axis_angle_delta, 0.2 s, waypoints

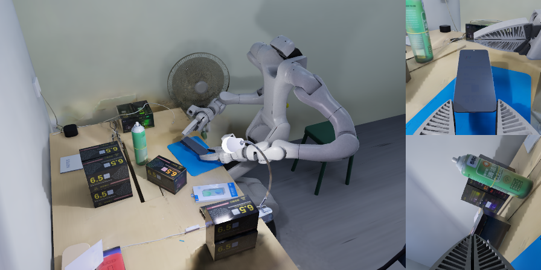R 459 -85 125, 79 61 -1, 23 -32 -92, 0. L 384 39 59, 53 -73 -42, -81 -59 1, 63. Camera 841 1251 1062, -28 -78 -56, -94 34 0

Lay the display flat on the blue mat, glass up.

right position: 1.7 -1.7 1.7; rotation: 0.87 0.46 0.15 3.2
left position: 0.0 0.1 -0.2; rotation: 0.57 0.81 0.11 0.4; gripper: 5.4
